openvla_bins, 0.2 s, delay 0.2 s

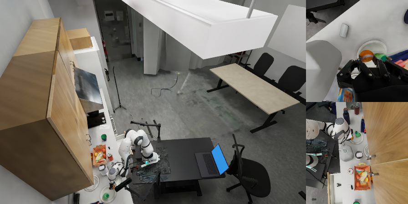R -468 969 1771, -15 78 61, -12 59 -79, 47. Camera 2001, 0 -74 -67

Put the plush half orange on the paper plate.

127 134 132 128 128 128 21
